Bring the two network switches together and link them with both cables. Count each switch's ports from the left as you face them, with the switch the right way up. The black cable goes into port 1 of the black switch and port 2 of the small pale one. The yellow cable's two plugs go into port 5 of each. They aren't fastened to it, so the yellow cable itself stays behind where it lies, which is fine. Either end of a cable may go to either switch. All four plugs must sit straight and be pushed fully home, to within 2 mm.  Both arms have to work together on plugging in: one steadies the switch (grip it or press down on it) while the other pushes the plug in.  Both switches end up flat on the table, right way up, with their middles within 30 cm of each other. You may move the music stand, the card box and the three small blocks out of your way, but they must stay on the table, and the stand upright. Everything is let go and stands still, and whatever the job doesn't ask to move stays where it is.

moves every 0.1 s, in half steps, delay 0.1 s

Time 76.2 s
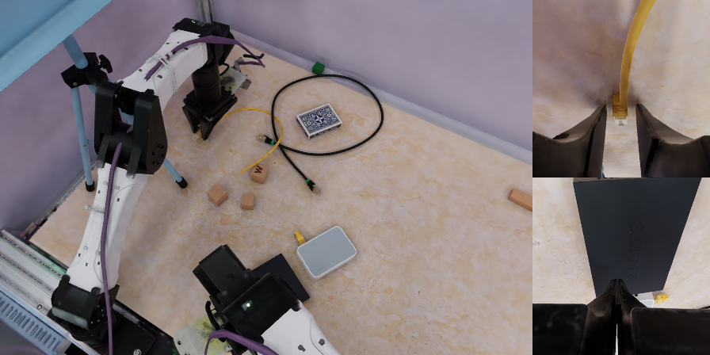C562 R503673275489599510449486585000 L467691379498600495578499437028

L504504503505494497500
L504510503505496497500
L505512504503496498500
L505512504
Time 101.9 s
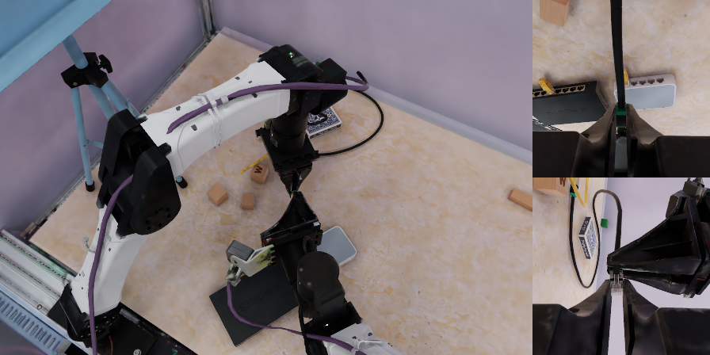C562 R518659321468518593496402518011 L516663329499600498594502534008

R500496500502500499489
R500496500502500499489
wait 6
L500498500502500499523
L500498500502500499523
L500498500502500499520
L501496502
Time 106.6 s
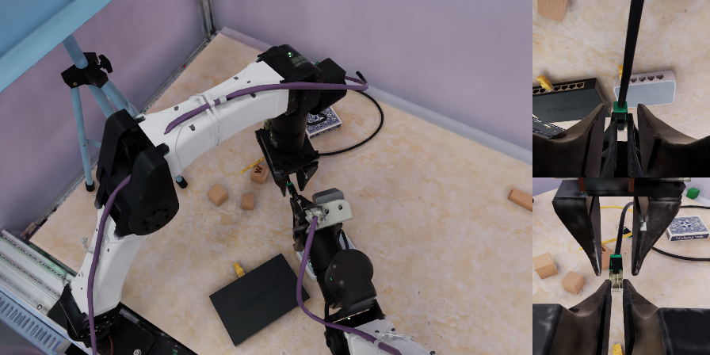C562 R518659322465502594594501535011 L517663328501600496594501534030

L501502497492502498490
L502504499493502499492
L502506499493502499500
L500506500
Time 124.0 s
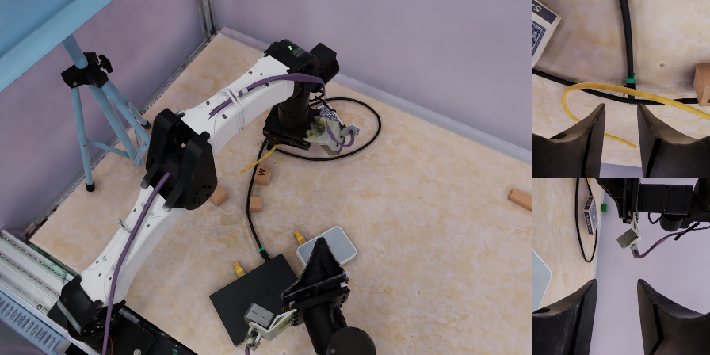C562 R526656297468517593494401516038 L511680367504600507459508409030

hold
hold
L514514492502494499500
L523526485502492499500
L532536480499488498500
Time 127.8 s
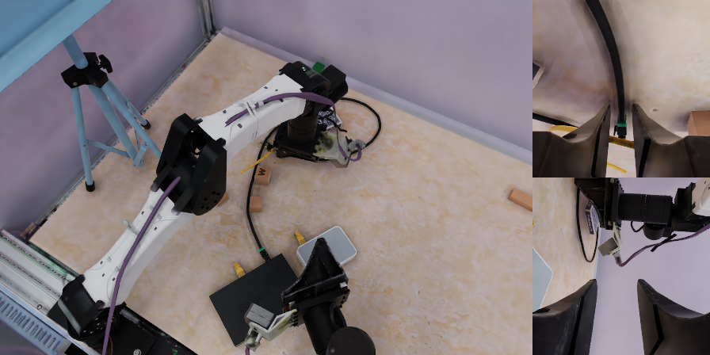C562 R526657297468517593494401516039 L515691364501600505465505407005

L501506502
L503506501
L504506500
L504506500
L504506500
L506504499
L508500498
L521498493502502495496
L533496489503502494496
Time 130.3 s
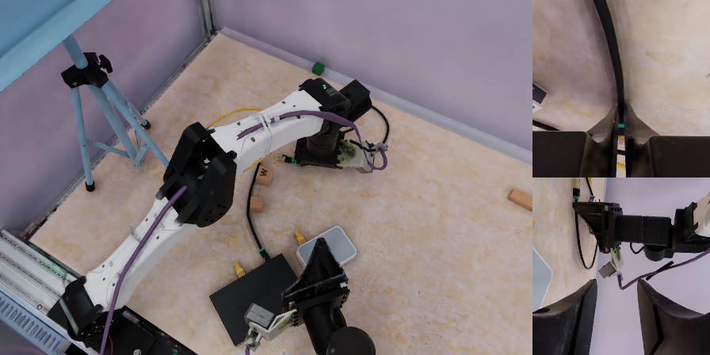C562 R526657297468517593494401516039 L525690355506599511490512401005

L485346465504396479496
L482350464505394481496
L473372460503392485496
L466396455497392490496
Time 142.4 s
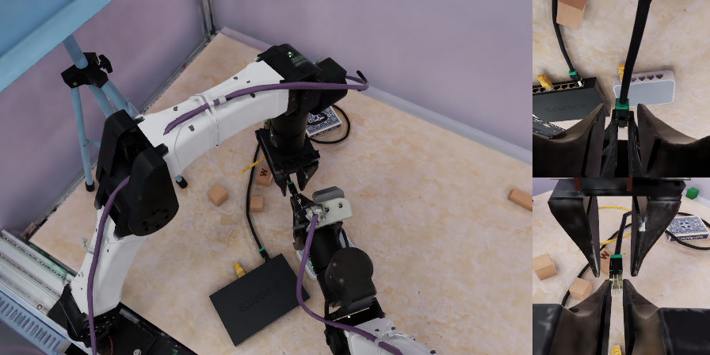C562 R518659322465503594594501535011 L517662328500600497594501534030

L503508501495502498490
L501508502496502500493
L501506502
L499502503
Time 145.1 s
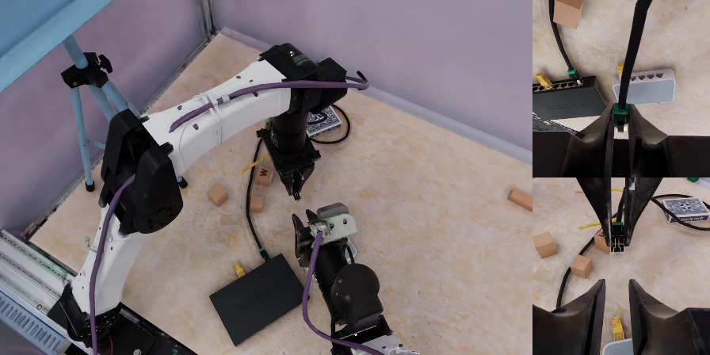C562 R521661315465506594594501535023 L517663328500600494594502534012

R501480497508500502500
R501484497505500502500
R503486496
R501488497
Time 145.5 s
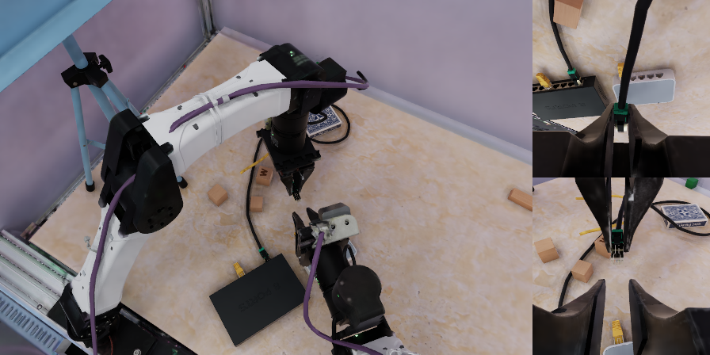C562 R521661315465505594594501535023 L517663328500600494594502534012

R501488497
R499490498
R502496499
hold
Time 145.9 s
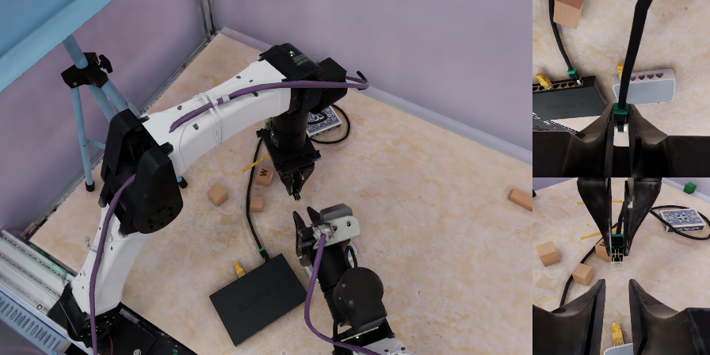C562 R521659315465502594594501535023 L517663328500600494594502534012

R500504500
R500504500
R500504500
R500504500
R500504500
R500504500
R500504500
R500504500
R505506493497492490500
R512506484495486480500
R527510466491470455494
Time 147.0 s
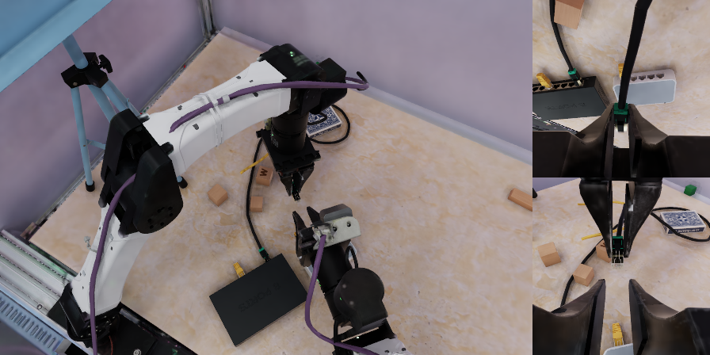C562 R521659314463504593593498537023 L517663328500600494594502534012

R541510454487458436494
R546516444484446422490
R542532435479440413494
R531556437473434407492
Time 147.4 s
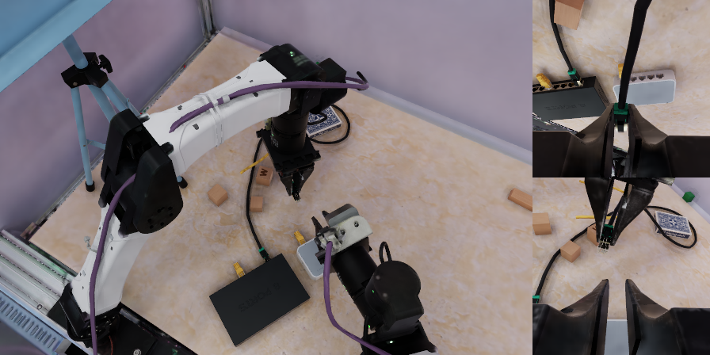C562 R530654309451518585580472552013 L517663328500600494594502534012

R523566443470432407500
R520564459470432407500 L510506497
R521566463470432407500 L518512495502496499490
R522566465470432407500 L535528489503490501490
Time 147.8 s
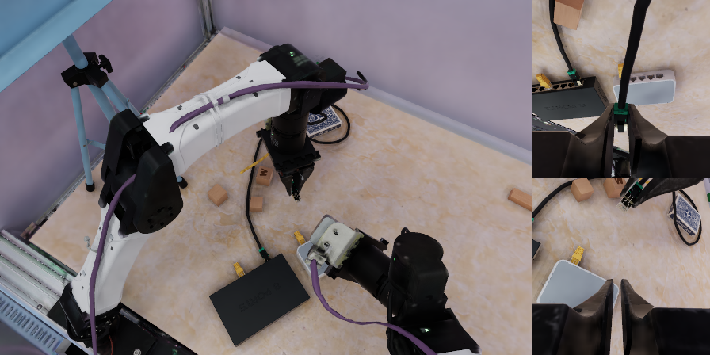C562 R534658305444549567544449574008 L517663329501600495594501535012

R525576467468434406500 L552542482504484503490
R525596463463436406491 L562556479504482503490
R533602461463438402491 L567568476504482503490
R527596462467442409500 L558568481504484503490
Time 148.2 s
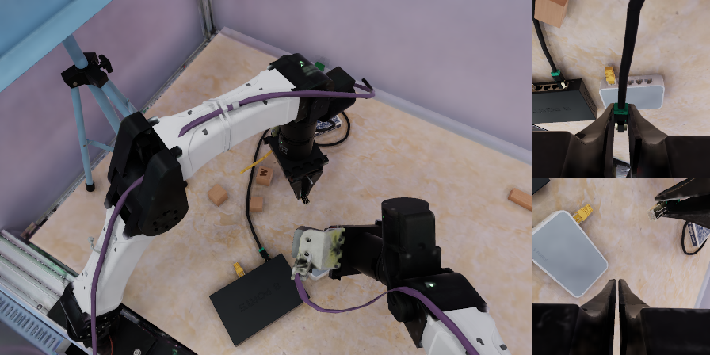C562 R537663305454575547498446584000 L523668327500600497591501542012

R526586465472448417500 L544564489504486503490
R527572471475460436500 L529552495503490501490
R526560476479472450500 L520542495501494502490
R521540484484484468500 L513530495
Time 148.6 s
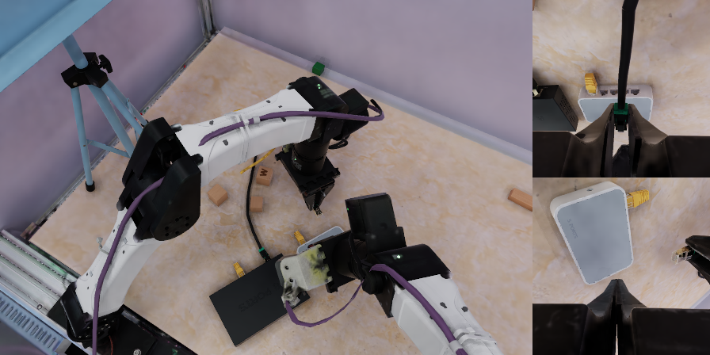C562 R538673303473591532464460584000 L527675326500600498588501547012

R514526488488490479500 L513522495
R508518491490496487500 L511518491
R505516493491498492500 L508518491
R502516492491498492500 L508518489
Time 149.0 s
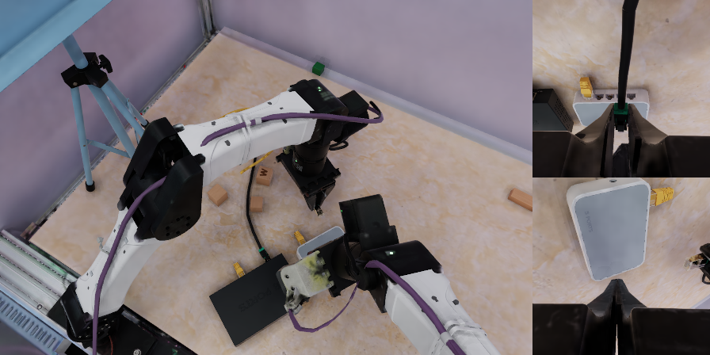C562 R540674302477593530458463583000 L528676327500600499588500548012

R502516492490500494500 L508518489
R502516492490500494500 L506516490
R502512492494500497500 L505510493
R503506494 L503502496
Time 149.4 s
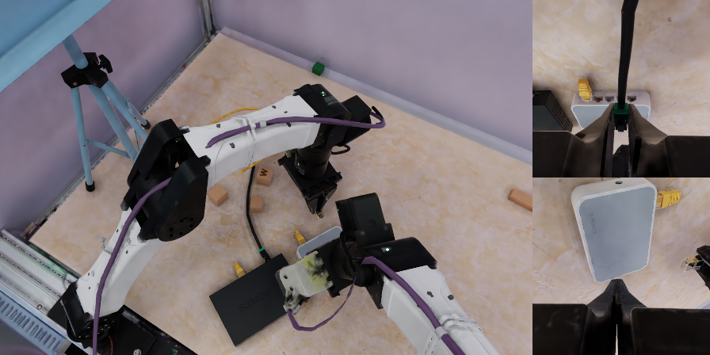C562 R540676302480594526457467584000 L529678325499600498588502547012

hold
L499496503
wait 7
R494514501500496500500 L497518506
R489528501500494500500 L494540510501498502490
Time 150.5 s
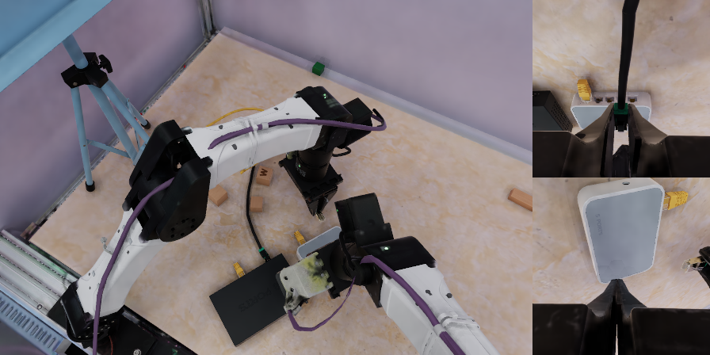C562 R540676301480595526457468584000 L529678325499600498588502547012

R488536502500492500500 L490560515
R487546501498492501500 L489568518499496503490
R490544499497494502500 L492558518
R492540498 L497544515
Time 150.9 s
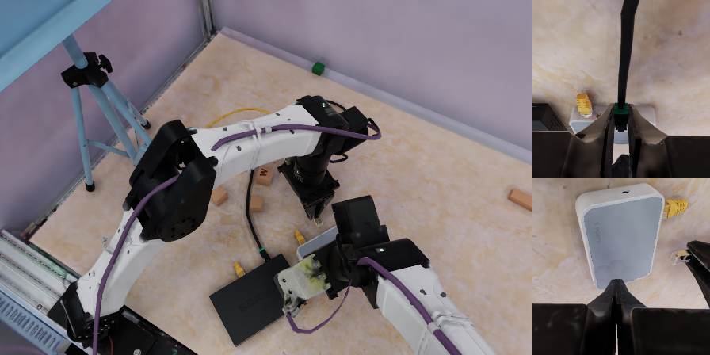C562 R539679302480594526454467583000 L528686326497600498588503548012

R492536498 L498530508
R494538497 L502520499
R494542497 L503516494
R494536497 L504514486
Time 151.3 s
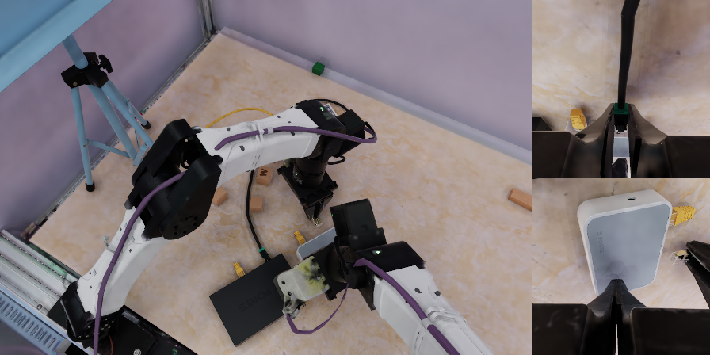C562 R539682302480594526454467582000 L528688327498600498587502548012

R494528497 L505512484
R494522497 L504512482
R494522494 L508510477
R495522491 L506510478
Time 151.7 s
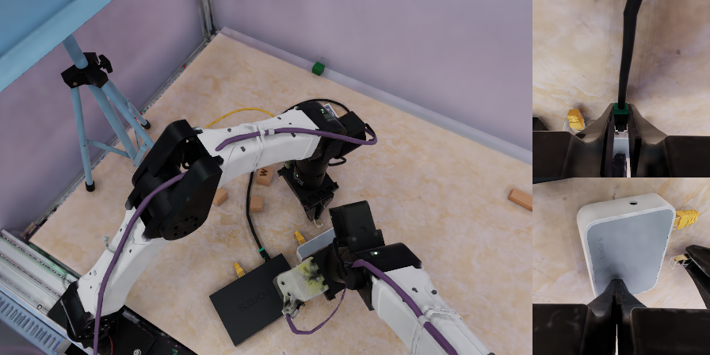C562 R539683302480594527453466582000 L529688326498600498587502549012

R495522491 L506510478
R495522491 L504510479
R496522489494498501500 L502508483
R498520488494498501500 L501508486
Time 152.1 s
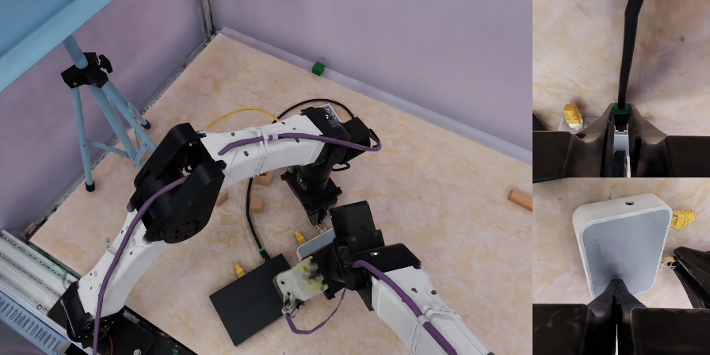C562 R538683303479594528453465581000 L530689323498600498587502549012

R498520485493500499500 L499506489
R498520485491500500500 L498506492
R500520484491500500500 L498506492
R500520484491500500500 L498506492
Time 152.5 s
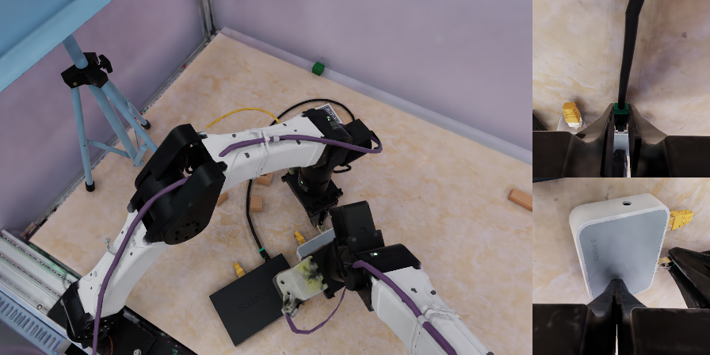C562 R538683304479593529453464581000 L530689323498600498587502549012

R500520484491500500500 L498506492
R500520484491500500500 L499504494
R500520484491500500500 L502500495
R500520484491500500500 L502498495
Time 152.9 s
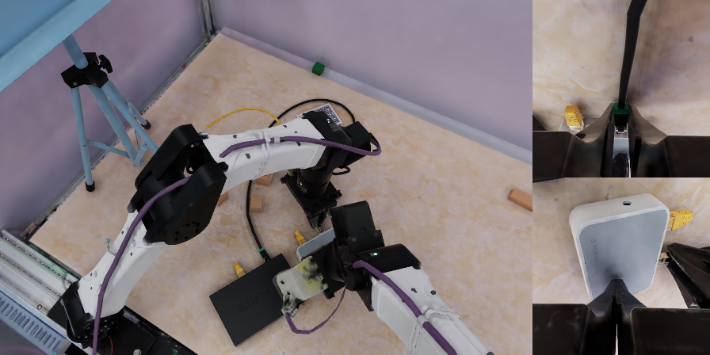C562 R538683304479593529453464581000 L530690323497600498587503550012

R500520484491500500500 L503498496
R500520484491500500500 L502498495
R500520484491500500500 L503498496
R500520484491500500500 L503498496
R500520484491500500500 L503498496
R500520484491500500500 L503498496
R500520484491500500500 L503498496
R500520484491500500500 L503498496
R500520484491500500500
R500520484491500500500
R500520484491500500500
R500520484491500500500 L501498497
R500520484491500500500 L500498496
R500520484491500500500 L500498496
R500520484491500500500 L499498494
R500520484491500500500 L499498494500506500490
R500520484491500500500 L499498494500510500490
R500520484491500500500 L500494496500502500490
R500520484491500500500 L500494496499494498490
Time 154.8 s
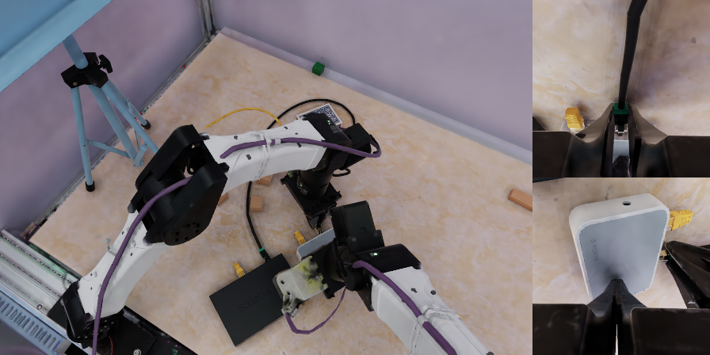C562 R538683304479593529453464581000 L529690323496600499587504549012

R500520484491500500500 L502494495499496498490
R500520484491500500500 L502494495499500498490
R500520484491500500500 L503492494
R500520484491500500500 L504492495
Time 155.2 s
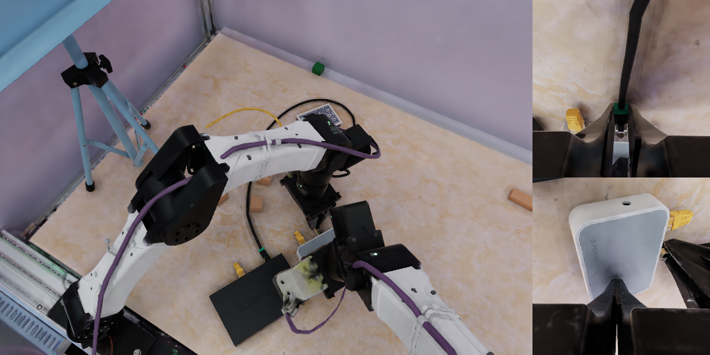C562 R538683304479593529453464581000 L529691322496600499586504550012

R500520484491500500500 L504492495
R500520484491500500500 L503490494
R500520484491500500500 L503492494
R500520484491500500500 L503492496
R500520484491500500500 L503492496
R499520482491500500500 L504492495
R500520484491500500500 L503492496
R500520484491500500500 L503492496
R499520482491500500500 L503492496
R499520482491500500500 L503492496
R500520484491500500500 L503492496
R499520482491500500500 L503494496
R499520482490500499500 L503496496
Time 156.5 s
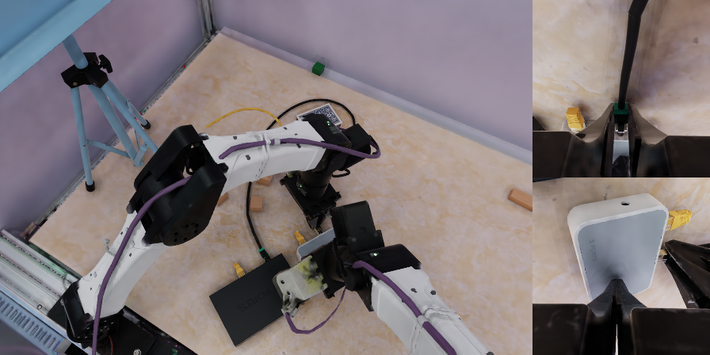C562 R538683304479593529453464581000 L529690322496600500586503550012

R499520482490500499500 L503498496
R501520481490500499500
R501520481490500499500 L493500513
R501520481490500499500 L493500516
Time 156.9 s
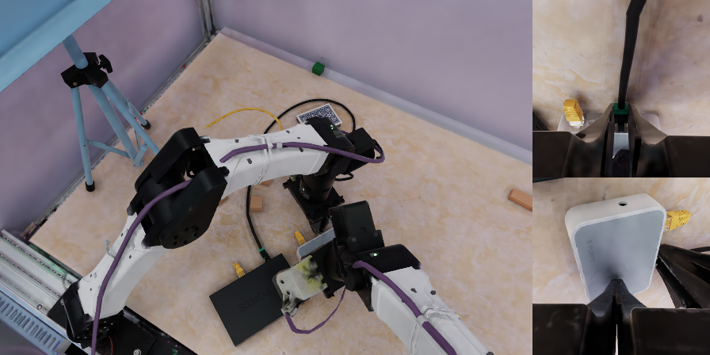C562 R538683304478593530453463580000 L531690320497600499588503548012

R501520481490500499500 L492500514
R501520481490500499500 L497500506
R501520481490500499500 L502500499
R503520480490500499500
R501520481490500499500 L504500495
R501520481490500499500 L505500493
R501520481490500499500 L505500493
R501520481490500499500 L503500494
R501520481490500499500 L505500493
R503520480490500499500 L503500494
R503520480490500499500 L503500494
R501520481490500499500 L503500494
R501520481490500499500 L503500494
R501520481490500499500 L504500495
R501520481490500499500 L504500495
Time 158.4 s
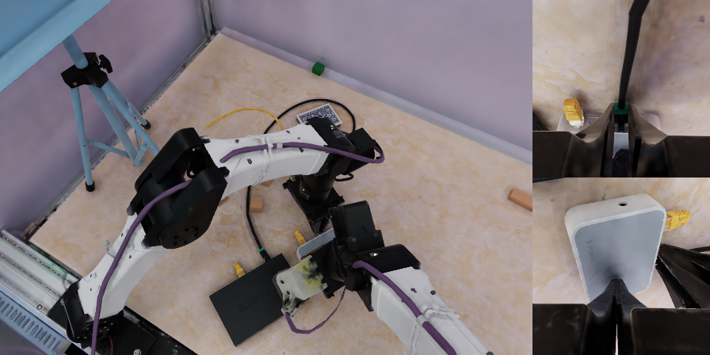C562 R538683304478593530453463580000 L531690320497600499587503550012

R501520481490500499500 L504500495
R503520480490500499500 L504500495
R501520481490500499500 L504500495
R501520481490500499500 L504500495
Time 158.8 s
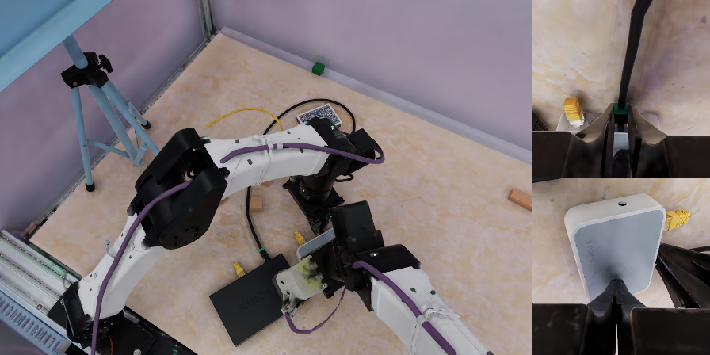C562 R538683304478593530453463580000 L531690320496600499586504550012

R503520480490500499500 L504500495
R503520480490500499500 L504500495
R501520481490500499500 L504500495
R501520481490500499500 L503500498499502498514
R503520480490500499500 L500500500497502499512
R501520481490500499500 L500482500497502499511
R503520480490500499500 L493464513
R501502490490500499500 L494448515
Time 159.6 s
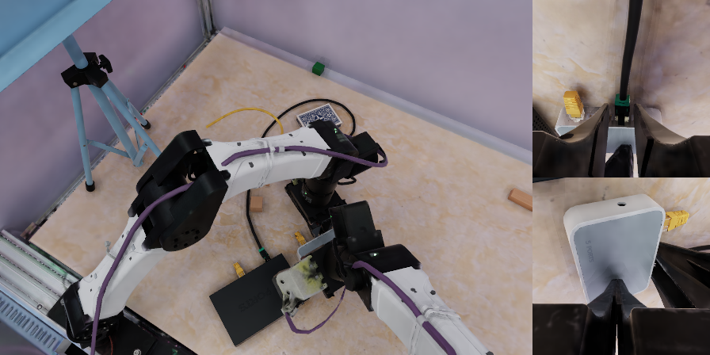C562 R538683304478593530453463580000 L532688318497600498587504549023

R501484497490500499500 L493442513
R500472500490500499500 L489440513
R500460500493500499500 L480442518505498504500
R500450500 L463450539508496507500
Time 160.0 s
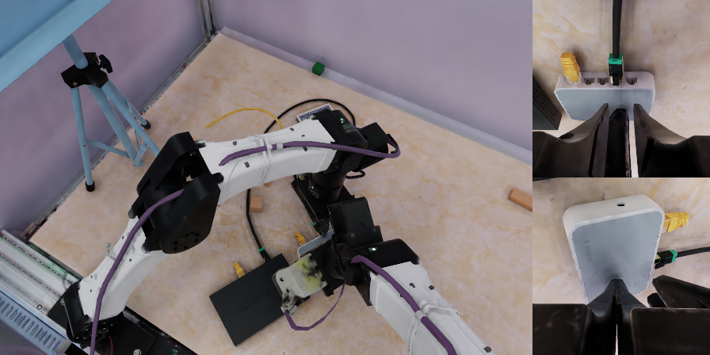C562 R538683304479594526453467582000 L535679314501600495588502547023

R501438502 L452456553508494507500
R502426508 L434444570512494505510
R502416515507502501500 L424430584513496502510
R501406522512502500500 L416424595516496500513
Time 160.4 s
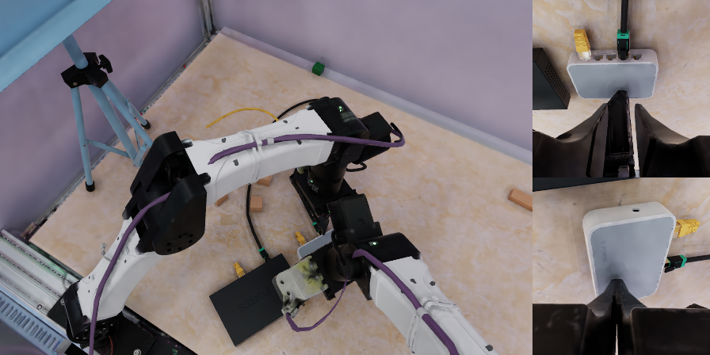C562 R538681301479596519452473583000 L532670315502600495588501547032

R500400525514502501500 L417424597516496500506
R487408521511502503514 L428448580513498502506
R470414517506502506509 L442472565510500506500
R435416507495502512524 L453496552509500508500
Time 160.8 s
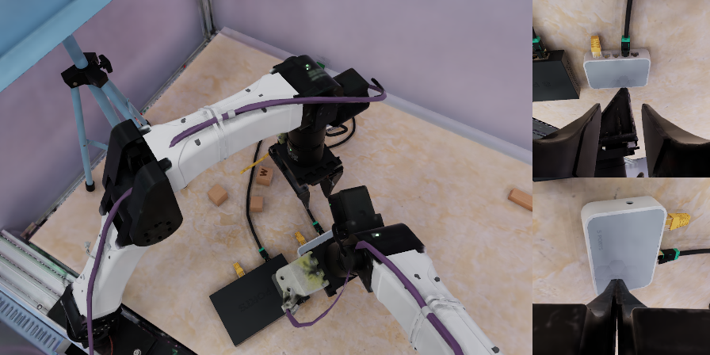C562 R536677301478596517452474584010 L526658323507600498587495548040

R404422497484502516515 L460508548508498509500
R388434485473504517531 L466510546509498508500
R383442472467504519520 L467510548509496508500
R401444466468506516526 L467510548509496508500
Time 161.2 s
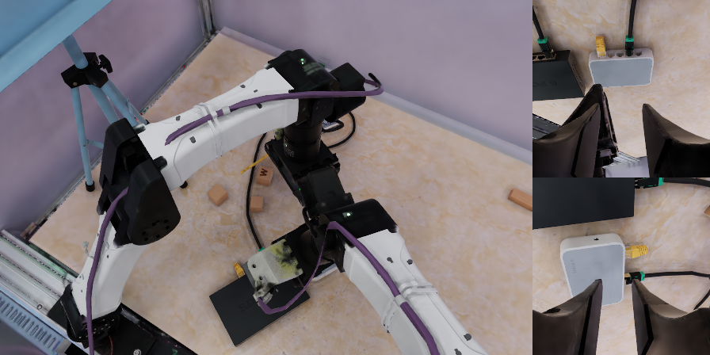C562 R519672301471595506451479585042 L525658323506600497588496547040

R416442469469508515514 L467510548509496508500
R444444474477508513514 L470510544509496508500
R462446482484508509505 L477508533508498507500
R485450486492508507500 L489508518506500506500
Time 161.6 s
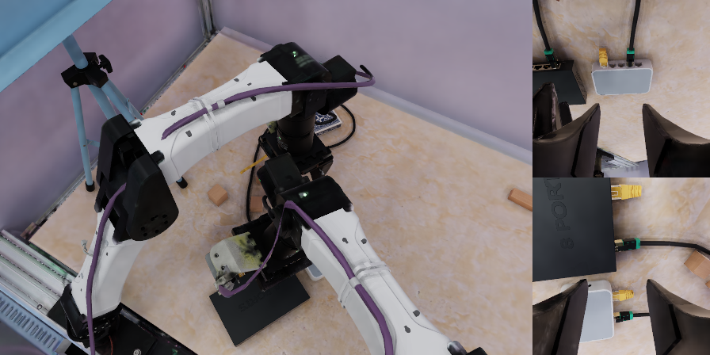C562 R507670298465593492452490587058 L521658328504600500587496549040

R495450496500508504500 L498506505
R498452501505506504500 L502506499
R498452505506504503500 L503504498
R498452508508504502500 L504506495
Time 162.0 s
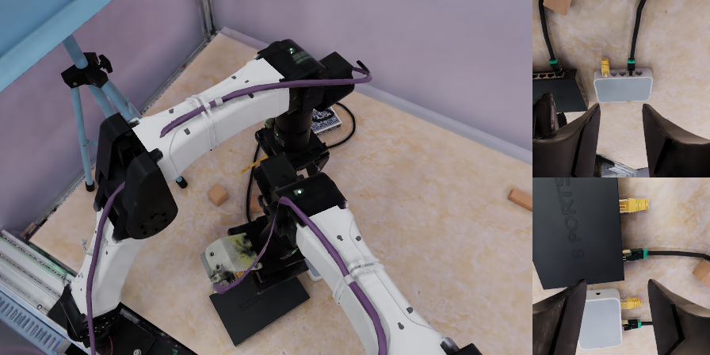C562 R507670296465593489454493588058 L520658329503600502587496549040

R499452510509504504500 L504506495
R497456511509504504500 L503506498
R499464507508502502500 L502506499
R501468506508500502500 L502506499
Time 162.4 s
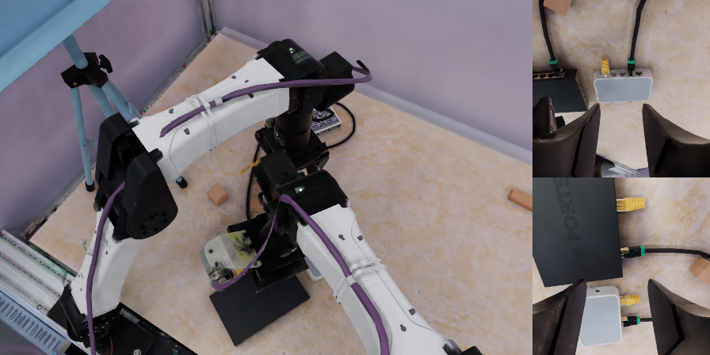C562 R507668297464593490455492589058 L520658329503600502587496549040

R500472504508500502500 L503508498
R502478503505500502500 L502508499
R502484503 L502506499
R501494502
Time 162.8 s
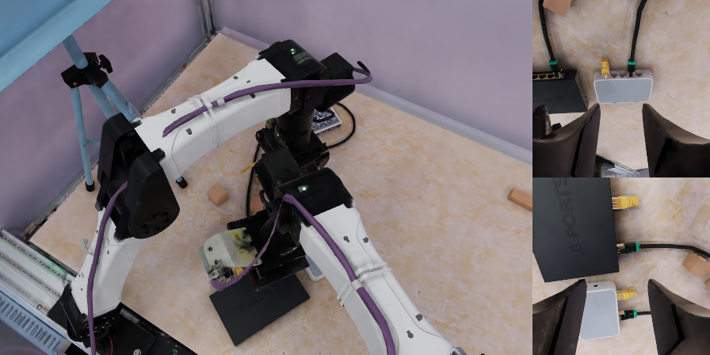C562 R506664297463592493455489589058 L520659329502600502587497549040

hold
R501506502
R501506502
R501506502
R501506502
R501506502
R501504502
R501504502
R501504502
